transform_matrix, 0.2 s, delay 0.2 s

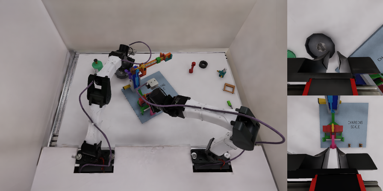R 246 -6 137, 62 36 -70, 51 -86 1, 23. L 542 152 42, 45 -18 -88, -37 -93 0, 30. Camera -169 41 950, 50 1 -87, -1 -100 -1
right matrix: 0.603 0.506 0.617 0.246 0.359 -0.863 0.356 -0.006 0.712 0.007 -0.702 0.137; gripper: 0.023
left matrix: 0.816 -0.367 0.446 0.542 -0.320 -0.930 -0.180 0.152 0.481 0.004 -0.877 0.042; gripper: 0.030

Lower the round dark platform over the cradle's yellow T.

right matrix: 0.602 0.505 0.618 0.246 0.359 -0.863 0.355 -0.007 0.713 0.008 -0.701 0.137
left matrix: 0.802 -0.375 0.465 0.551 -0.326 -0.927 -0.186 0.146 0.501 -0.002 -0.865 0.033
